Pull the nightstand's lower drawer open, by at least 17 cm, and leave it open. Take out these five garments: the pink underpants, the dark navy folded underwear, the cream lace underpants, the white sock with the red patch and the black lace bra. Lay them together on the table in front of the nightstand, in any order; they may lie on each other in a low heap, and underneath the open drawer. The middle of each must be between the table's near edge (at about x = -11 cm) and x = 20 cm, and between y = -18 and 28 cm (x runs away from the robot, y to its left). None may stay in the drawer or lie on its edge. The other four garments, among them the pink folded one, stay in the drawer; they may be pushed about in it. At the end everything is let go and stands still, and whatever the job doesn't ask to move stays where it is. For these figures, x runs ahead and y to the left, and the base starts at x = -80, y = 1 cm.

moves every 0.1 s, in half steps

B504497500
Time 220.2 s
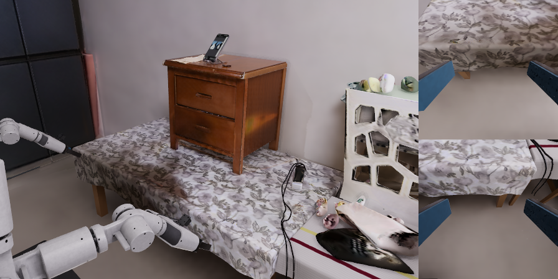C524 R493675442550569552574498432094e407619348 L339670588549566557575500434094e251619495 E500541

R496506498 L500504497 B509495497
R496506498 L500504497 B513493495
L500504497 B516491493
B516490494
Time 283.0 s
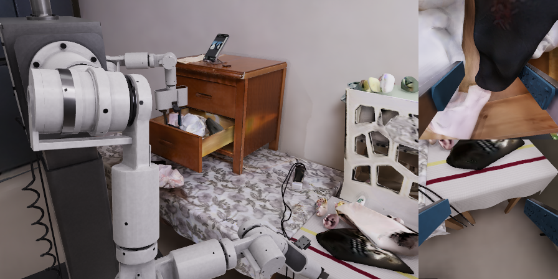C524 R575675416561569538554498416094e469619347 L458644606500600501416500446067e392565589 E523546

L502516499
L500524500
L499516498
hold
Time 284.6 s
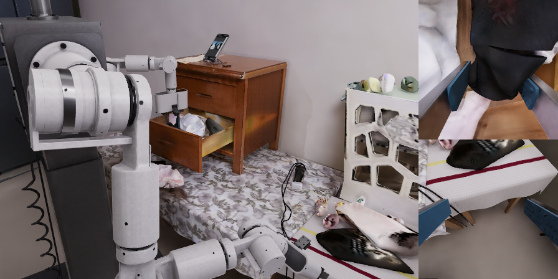C524 R575675416561569538554498416094e469619347 L458647606500600500416500446048e393567589 E523546

L502476503500500500495
L502474503500500500490
L501484502500500500490
L501484502500500500490
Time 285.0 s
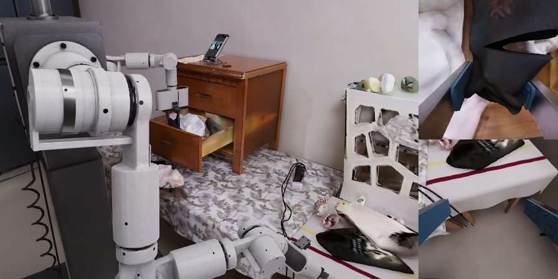C524 R575675416561569538554498416094e469619347 L458644606500600501415500447044e393565589 E523546

L502474503500500500495
L504472502500500500495
L503484501500500500495
L502484503500500500505
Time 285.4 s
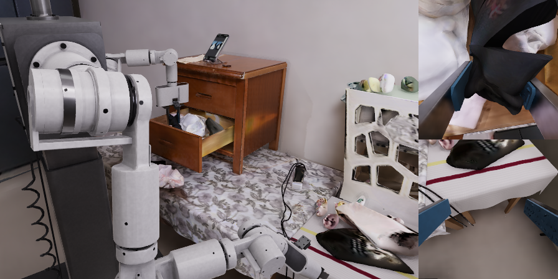C524 R575675416561569538554498416094e469619347 L459639606499600501415500447044e394562590 E523546

L502476503
L504472502
L501482502
L500494500
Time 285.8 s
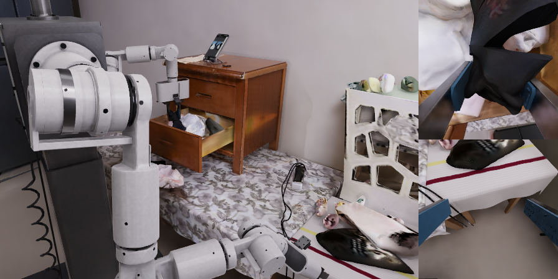C524 R575675416561569538554498416094e469619347 L460635607500600501415500447044e394560590 E523546

hold
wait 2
L498496501499500498500e493498504
L496484505498496494500e477488516
L491468508495490489500e457474529
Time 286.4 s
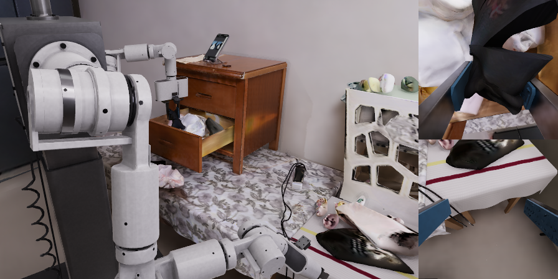C524 R575675416562569538554498416094e468619347 L459632607502600499417501445044e391558593 E523546

L480456506491486487500e439462539
L467444498488482486500e420452542
L454438483485480486500e404442544
L436436471481478486500e391434538
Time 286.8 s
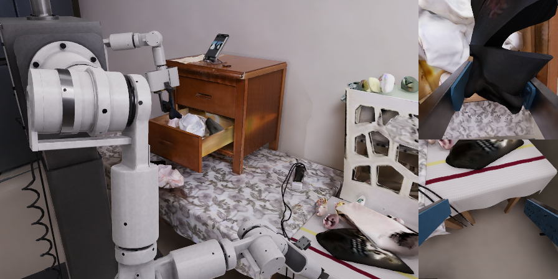C524 R575675415562569538554498416094e468619347 L451620604514598490425504434044e374547601 E523546

L423436451474476491500e384430529
L410438436472474498500e386428517
L405442422471474500500e387430505
L406446416471474503500e393434496
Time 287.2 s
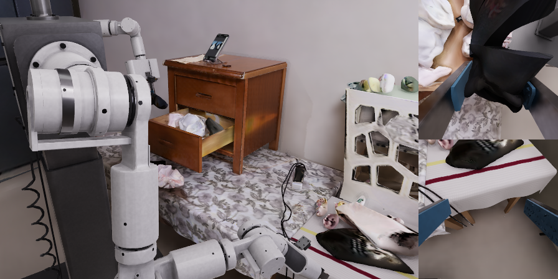C524 R575675415562569538554498416094e468619347 L433607588520594472440489421044e350533604 E523546

L414452416472476505500e406442487
L428460426476478507500e421452484
L446470442480482506500e444464485
L469482465489490502500e466480489
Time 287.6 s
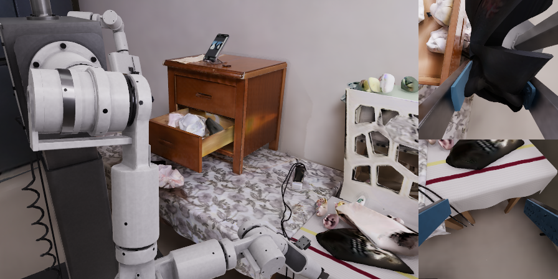C524 R575675416562569538554498416094e468619347 L419599574521589460452474416044e335523601 E523546

L489494491e487492495
hold
hold
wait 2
L497506499499500503500e504504502
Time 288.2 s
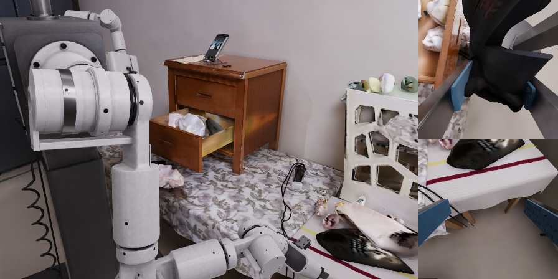C524 R575675416561569538554498416094e469619347 L418599573521589459453473416044e334523601 E523546

L487526502502498511500e513512505
L476550507506496523500e526524509
L467570512509496530500e539536512
L460584513514494534500e547548512
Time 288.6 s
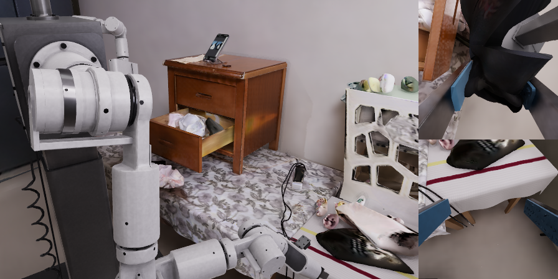C524 R575675416561569538554498416094e469619347 L413610575507593465462470412044e340529603 E523546

L455592516519492538500e553560510
L454596521523490540500e556572508
L457598522526488538500e556582501
L461596521531486535500e552588494
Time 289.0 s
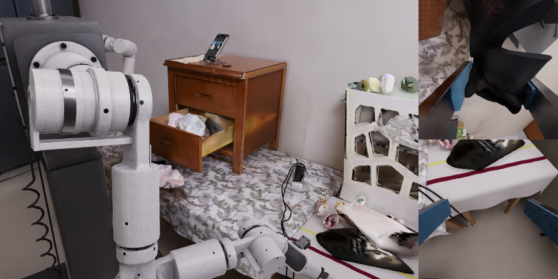C524 R575675416561569538554498416094e469619347 L402631580481596482480478405044e352544604 E523546

L467590520535484530500e549594486
L473582514536484524500e541596479
L478574507534482518500e534594472
L486564505535482512500e528590466
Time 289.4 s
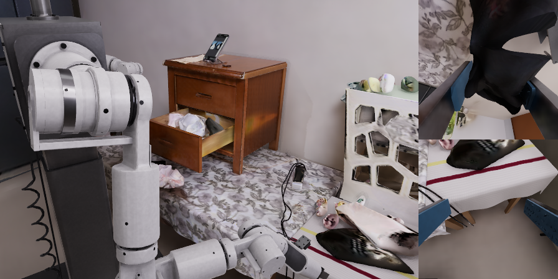C524 R575675416561569538554498416094e469619347 L397648584465594504497503400044e360564599 E523546

L487556499532482508500e521584464
L491544494527482504500e515570465
L494534492521486503500e513556469
L496524493516490502500e509542474
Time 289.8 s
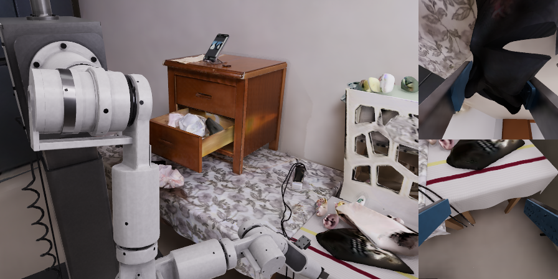C524 R575675416561569538554498416094e469619347 L395656583461590517508522403044e364577593 E523546

L498512497510494500500e504524485
L499504498e503510493
hold
hold
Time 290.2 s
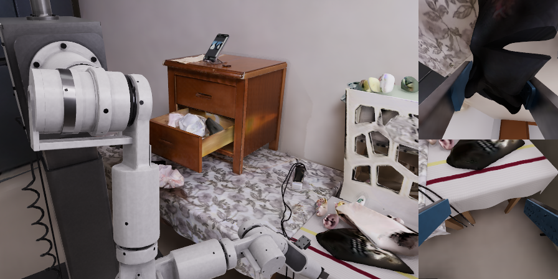C524 R575675416561569538554498416094e469619347 L395657582461590519510525404044e364580591 E523546

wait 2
L503508501501500497500e496502498
L508528502499500491500e483510497
L516550506496502483500e466516492
L521568510497506478500e450520490
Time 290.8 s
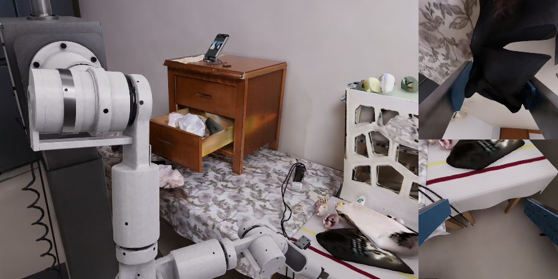C524 R575675416561569538554498416094e469619347 L398665583469593518511523403044e359583590 E523546

L522576519501512473500e438520487
L524574525503516469500e428518483
L519568528504520471500e424516481
L522556529506526469500e426508483
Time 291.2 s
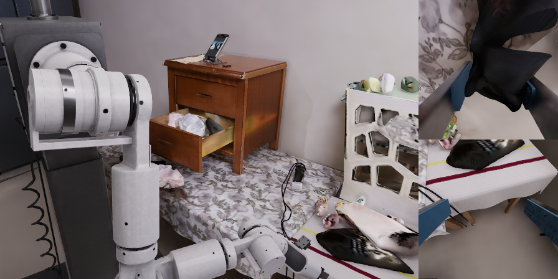C524 R575675416561569538554498416094e469619347 L404680589495597523503523403044e345586586 E523546

L518542526508530473500e428502483
L515530519509532477500e441500484
L510520510508528483500e451496488
L505512504507522488500e466496492
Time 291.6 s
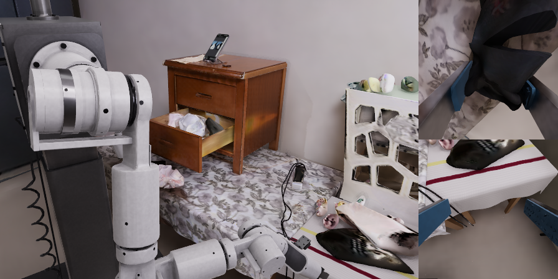C524 R575675416561569538554498416094e469619347 L407686593516595528486530406044e332586584 E523546

L503508501504514495500e479498495
L500504500502506499500e493500497
hold
hold
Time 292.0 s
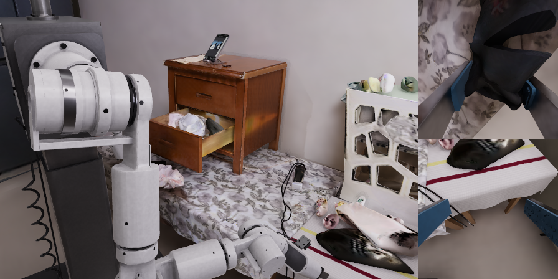C524 R575675416561569538554498416094e469619347 L408686592519594528482532407044e330586583 E523546

hold
hold
L500500500500500500519
L502500499500500500519
L500500500500500500511
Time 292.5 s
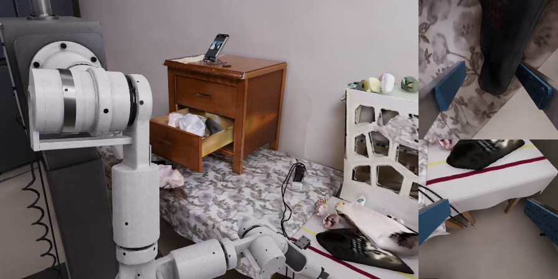C524 R575675416561569538554498416094e469619347 L408686592519594528482532407063e330586583 E523546

hold
hold
hold
hold
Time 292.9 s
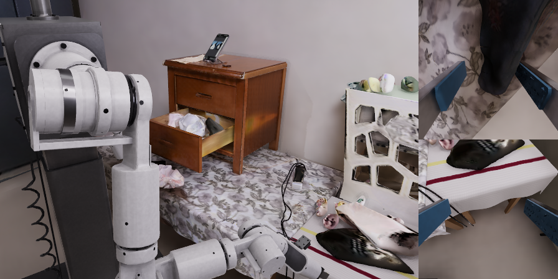C524 R575675416561569538554498416094e469619347 L408686592519594528482532407063e330586583 E523546

hold
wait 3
L500498500498498501500e504498502
L497494499496490505500e514498507
L493490497492480510500e529496514
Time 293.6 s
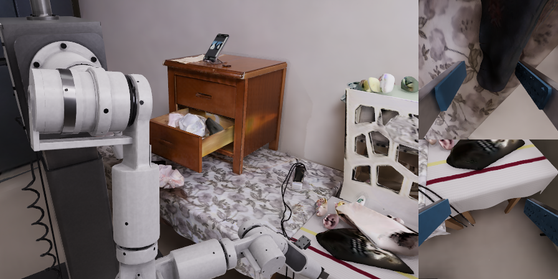C524 R576675416561569538554498416094e469619347 L406686593514595527486529405063e332585584 E523546

L493480493487474513500e542490520
L490468490485470517500e551484526
L484458480484468523500e560480527
L478448471485470527500e562476528
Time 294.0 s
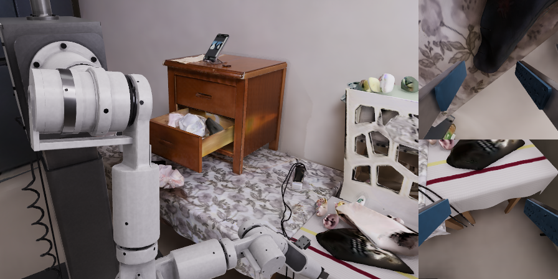C524 R575675416561569538554498416094e469619347 L402679590494598518505518402063e343582589 E523546

L476436468486474529500e562470528
L473426467487480528500e557464527
L475422474491486526500e550462524
L476428475492490524500e544466519
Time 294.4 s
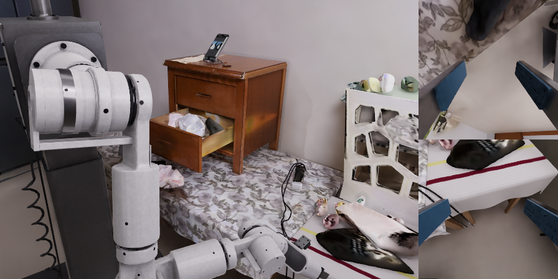C524 R575675416561569538554498416094e469619347 L396664583472596507516512402063e354575594 E523546

L480442482495492518500e533472514
L490464492497496509500e517482508
L495486496e507494503
hold
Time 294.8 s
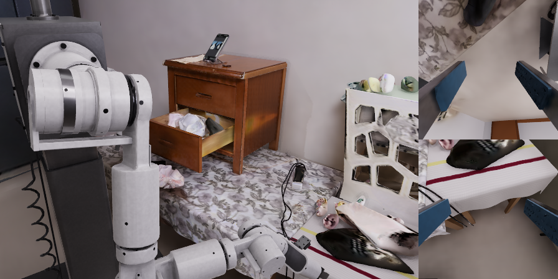C524 R575675416561569538554498416094e469619347 L394658581466594504518511402063e358572596 E523546

hold
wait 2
L507490503497502499500e504494502
L524468508492510496500e511478509
L547440512486520493500e518458516
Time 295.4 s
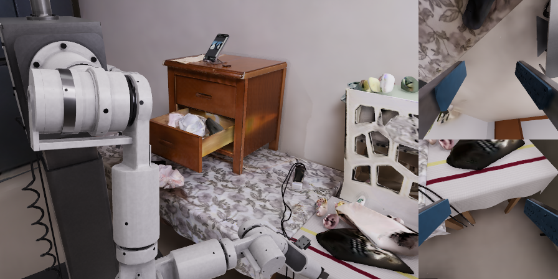C524 R575675416561569538554498416094e469619347 L398653580467594502512506401063e360569597 E523546

L561416512480528489500e522442521
L569400509477532484500e519432521
L567392503478532481500e513430520
L560394500479532480500e510434515
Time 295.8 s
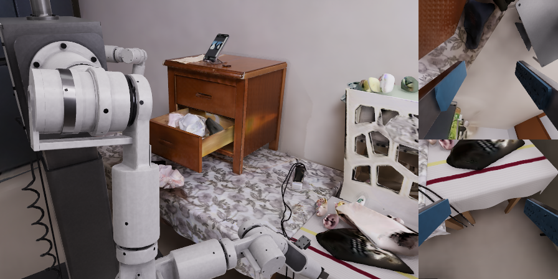C524 R575675416561569538554498416094e469619347 L411632581478597492486489402063e364556601 E523546

L544414497484526484500e505448511
L528446498490514490500e503466505
L512480499497506495500e501488502
L502496499
